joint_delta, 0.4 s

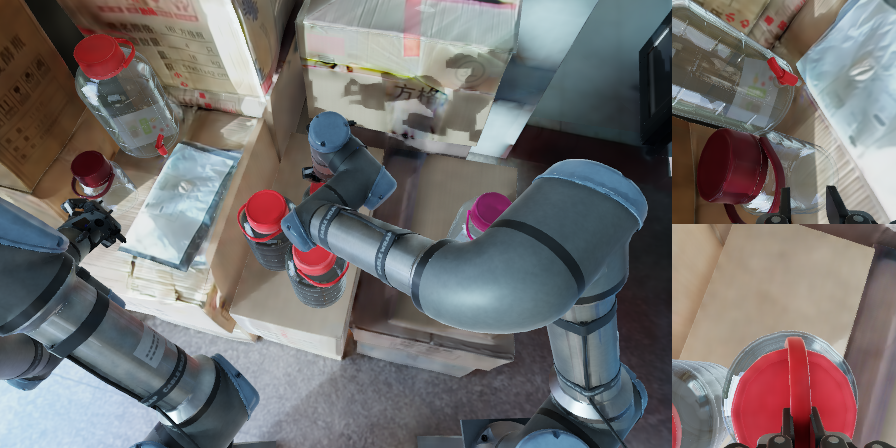R joints -48 -124 -95 -40 81 37, 634 21 893, 25 1 -97, 7 -100 0, 13. L joints -38 -123 -132 27 55 94, 565 570 908, 79 8 -61, -49 -53 -70, 28. Camera 60 6 1832, 43 0 -90, -3 -100 -2

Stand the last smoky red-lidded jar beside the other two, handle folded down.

R501497497509500502487 L500500500500500500501
